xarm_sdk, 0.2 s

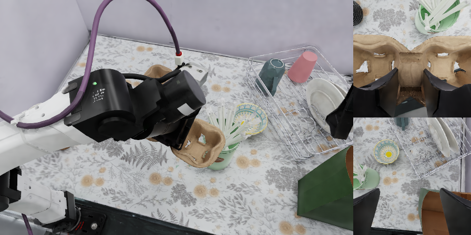R 270 -297 369, 82 8 -57, 9 -100 -1, 91. L 214 38 282, 59 -23 -77, -32 -95 4, 34. Camera -31 -23 750, 51 13 -85, 24 -97 0
right.set_servo_cartesian([270.5, -297.5, 368.5, -179.0, -55.2, 4.1])
right.set_gripper_position(842)
left.set_servo_cartesian([213.6, 37.9, 281.7, 176.9, -39.1, -16.5])
left.set_gripper_position(317)

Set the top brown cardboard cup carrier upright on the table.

right.set_servo_cartesian([282.6, -283.7, 374.0, -178.3, -54.4, 4.4])
right.set_gripper_position(850)
left.set_servo_cartesian([199.0, 26.2, 253.6, 177.4, -40.4, -12.9])
left.set_gripper_position(258)
